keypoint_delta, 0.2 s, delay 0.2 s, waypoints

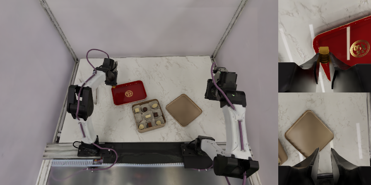R 352 724 410, 9 75 66, 99 0 -13, 23. L -207 890 596, 6 89 45, 99 -2 -10, 18. Camera 974, -3 86 51, 100 3 0

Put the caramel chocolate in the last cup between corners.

R500499501495501500504501499 L583479399499506486511509482
